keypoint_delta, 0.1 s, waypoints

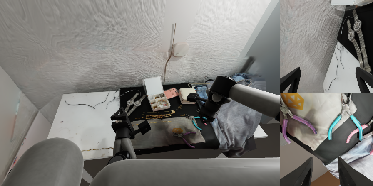R 308 562 372, 0 100 0, 64 0 77, 37. L -70 520 359, -2 21 98, 28 94 -19, 85. Base. Camera 680, 0 72 70, 100 0 0

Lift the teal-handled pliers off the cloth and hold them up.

R501500501501499501495501495 L501500500499504500496495500 B515497502
